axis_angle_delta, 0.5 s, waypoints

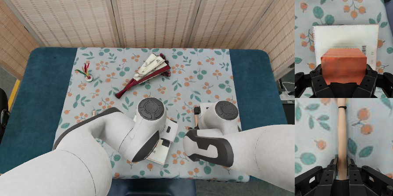R 390 -232 26, -1 0 -100, 6 -100 0, 16. L 359 -9 105, -1 -2 -100, -94 34 0, 68. Camera 205 1 864, 40 2 -92, 2 -100 -1

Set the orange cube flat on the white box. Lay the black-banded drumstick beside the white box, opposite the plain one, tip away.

right position: 0.0 -0.4 -0.6; rotation: 0.41 -0.28 0.87 0.5; gripper: 0.4
left position: -0.3 0.1 -1.2; rotation: 0.83 -0.36 0.42 1.2; gripper: 3.3
